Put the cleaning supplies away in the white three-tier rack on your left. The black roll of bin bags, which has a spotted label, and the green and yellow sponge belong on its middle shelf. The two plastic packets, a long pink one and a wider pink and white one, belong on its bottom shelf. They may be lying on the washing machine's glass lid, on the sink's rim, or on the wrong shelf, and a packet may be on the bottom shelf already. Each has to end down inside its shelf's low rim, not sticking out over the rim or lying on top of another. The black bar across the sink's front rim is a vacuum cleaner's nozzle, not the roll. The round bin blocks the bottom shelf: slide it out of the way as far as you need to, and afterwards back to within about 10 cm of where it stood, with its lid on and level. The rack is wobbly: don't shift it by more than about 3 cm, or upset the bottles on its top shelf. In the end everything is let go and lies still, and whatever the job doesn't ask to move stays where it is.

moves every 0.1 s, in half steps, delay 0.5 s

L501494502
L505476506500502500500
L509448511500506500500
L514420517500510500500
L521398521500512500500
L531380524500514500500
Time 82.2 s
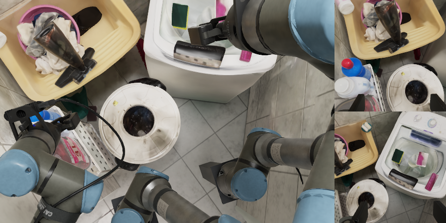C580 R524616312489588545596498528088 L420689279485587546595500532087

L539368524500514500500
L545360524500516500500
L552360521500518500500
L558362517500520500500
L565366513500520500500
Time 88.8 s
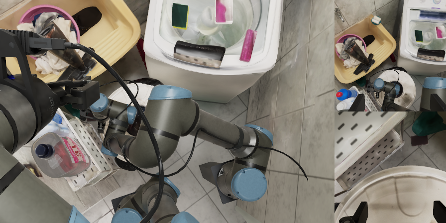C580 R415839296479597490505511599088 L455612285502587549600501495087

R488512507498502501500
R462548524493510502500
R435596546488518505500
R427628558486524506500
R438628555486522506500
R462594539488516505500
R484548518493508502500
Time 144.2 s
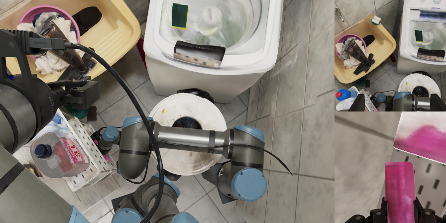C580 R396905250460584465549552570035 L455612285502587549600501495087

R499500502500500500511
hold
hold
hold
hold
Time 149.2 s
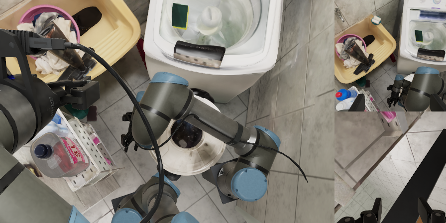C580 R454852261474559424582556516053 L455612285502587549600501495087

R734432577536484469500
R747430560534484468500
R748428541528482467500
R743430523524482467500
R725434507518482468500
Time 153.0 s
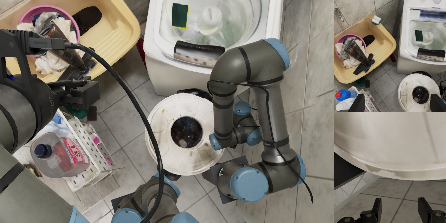C580 R587863267504590457525541588053 L455612285502587549600501495087

hold
R499508504498500499460
R497518510500498500460
R493526510500498500460
R490526505500498500465
R486524506500500500480
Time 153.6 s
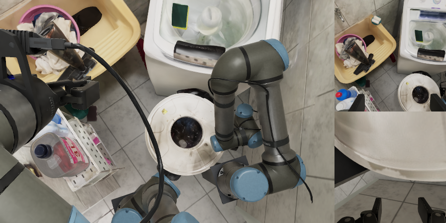C580 R588864265502590456522542588053 L455612285502587549600501495087

R484522506500500500490
R484514506
R484506506
R484500506
R484500506
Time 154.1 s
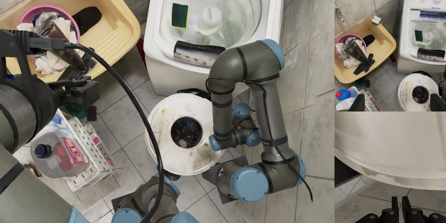C580 R587868266502590456521543588005 L455612285502587549600501495087

R486500506
R485500508
R485500508
R483500508
R485500508
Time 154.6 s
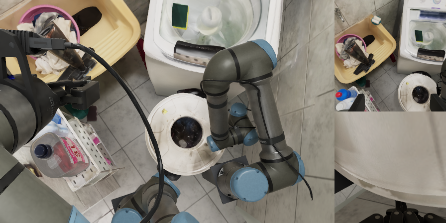C580 R583870267503590456521543588000 L455612285502587549600501495087

R483500508
R483500510
R480500511
R482500511
R480500511
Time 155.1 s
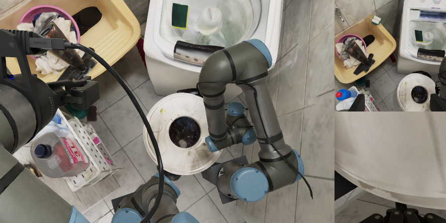C580 R580870267503589455521543588000 L455612285502587549600501495087

R480500511
R481500509
R481500509
R480500511
R480500511
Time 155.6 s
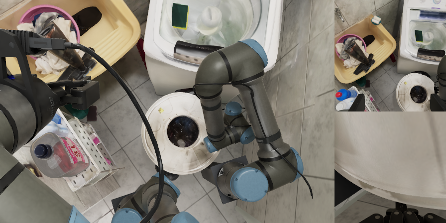C580 R578870268503589455522543588000 L455612285502587549600501495087

R480500511
R480500511
R480500511
R480500511
R480500511
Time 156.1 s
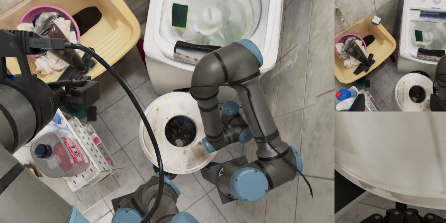C580 R575870268503589455522543588000 L455612285502587549600501495087

R480500511
R478500510
R481500509
R478500510
R480500511
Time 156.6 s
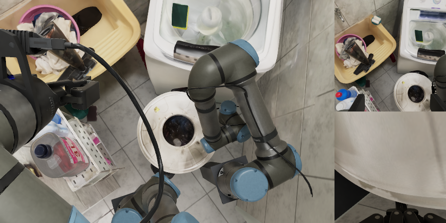C580 R572870269503589455522543588000 L455612285502587549600501495087

R478500510
R480500511
R480500511
R480500511
R480500511
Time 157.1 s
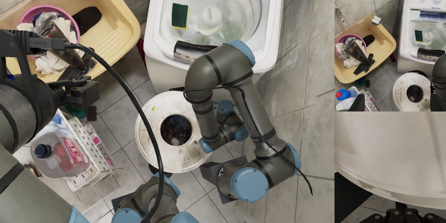C580 R569870270503589455522543588000 L455612285502587549600501495087

R478498510
R478498510
R478498510
R480500511
R480500511
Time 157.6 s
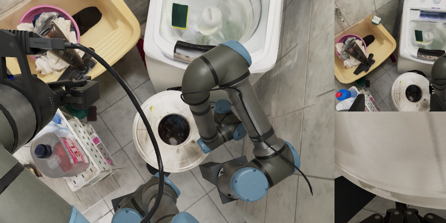C580 R566870270503589455522543588000 L455612285502587549600501495087

R480500511
R478500510
R478500510
R478500510
R480500511
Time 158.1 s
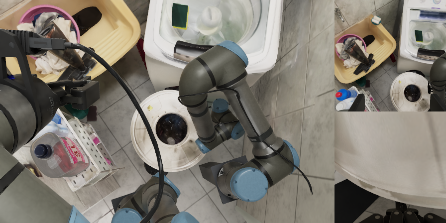C580 R563870271503589455522543588000 L455612285502587549600501495087

R478500510
R478500510
R478498510
R478498510
R479498508
